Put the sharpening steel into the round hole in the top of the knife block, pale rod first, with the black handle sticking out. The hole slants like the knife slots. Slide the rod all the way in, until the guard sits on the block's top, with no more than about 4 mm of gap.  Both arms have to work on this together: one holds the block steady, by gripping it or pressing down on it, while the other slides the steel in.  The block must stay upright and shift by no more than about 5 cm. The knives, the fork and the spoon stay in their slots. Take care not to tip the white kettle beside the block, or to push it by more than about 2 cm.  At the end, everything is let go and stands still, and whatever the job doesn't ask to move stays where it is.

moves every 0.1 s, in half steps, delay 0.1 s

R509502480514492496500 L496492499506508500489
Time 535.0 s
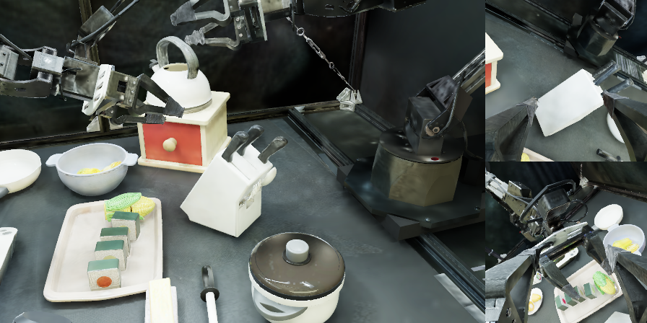C528 R480531412402520498510553584072 L476562405588537531546454424069

R517502459529484495500 L492486498511516497489
R523504442538476493492 L490478499516520497482
R522506438539474491492 L487472500516522495488
R521510442539474491491 L489470496516524495483
R518510443539472491495 L489466494516524495488
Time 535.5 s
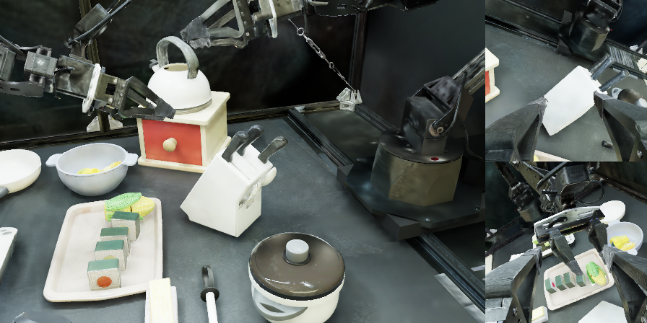C528 R484534402404528490499531595063 L474561405591535521535461415045

R515508446537472491494 L489462496516524497483
R513506447535472490495 L491458495518524497488
R511504447530472491493 L492450498518524497483
R509506446529472488500 L494446498518524495488
R506510447529472488494 L494446500520524498485
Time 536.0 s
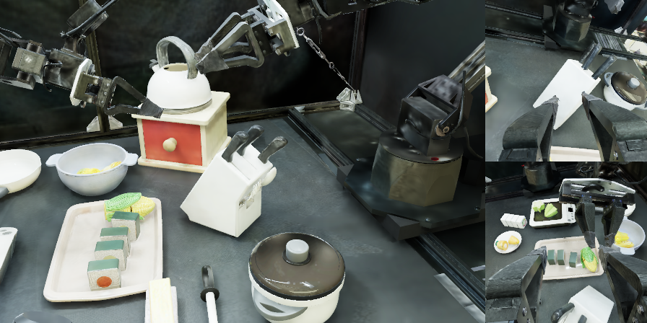C528 R487538391411541481480502598053 L471560403593535507519469407018

R506512449531472489500 L493446502520524498490
R505514451531470489494 L494448500519522500487
R505514453531470489500 L494450500519522500492
R505516453529470488494 L494450500518522502500
R505516453527470488500 L494450500518522502500
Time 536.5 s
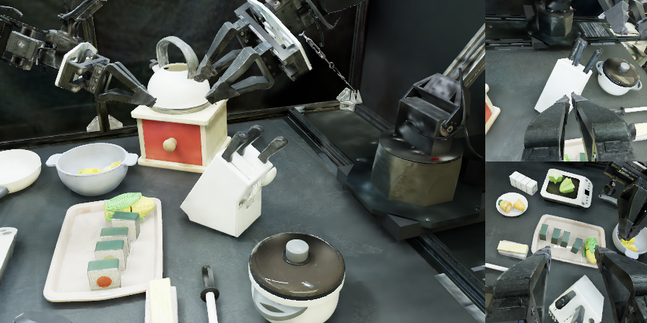C528 R489544382420555475458480589044 L470555403592539494502479402000

R504518455527470488495 L493454502520520504500
R501520456528470486500 L493458502519520506500
R501520458528468486494 L494460500519518506500
R501522458528468486495 L494458500519518506500
R500524460525468487494 L495462503518516508500
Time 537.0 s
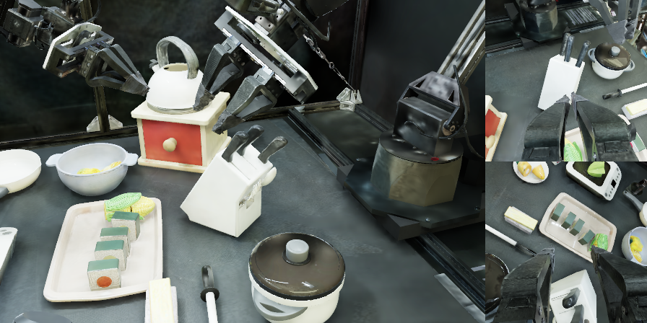C528 R490551374434571473436467569036 L467551403587547484487491401000

R502524461525468487500 L494460504518516508500
R502528463524468485495 L497468503513510504500
R501528465522468484500 L501474504508504501500
R501528465520466483500 L504478506
R500528466520466483500 L505478504
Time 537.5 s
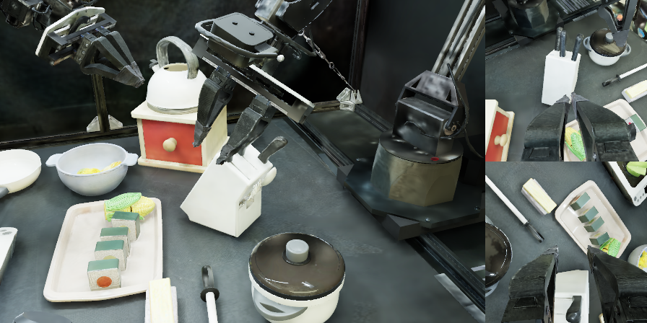C528 R490560368451584475417464543030 L466549403582553481479497402000

R500530466521466481500 L505480504
R500532468519466481500 L505480504
R501534471517464480500 L506482502
R500536473515464480500 L504486501
R500536475513464479500 L502490501
